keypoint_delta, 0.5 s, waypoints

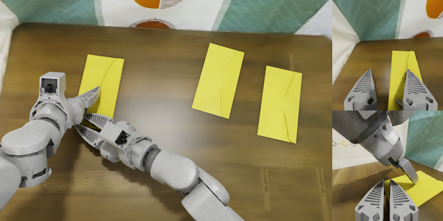R -200 743 184, -80 39 46, 50 0 87, 18. L -223 733 273, -3 77 64, 100 6 -2, 119. Base. Camera 762, 4 96 28, 100 -4 0

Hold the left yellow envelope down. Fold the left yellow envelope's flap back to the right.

R504508499503503503499504495 L506497500501499500501499504 B500500500
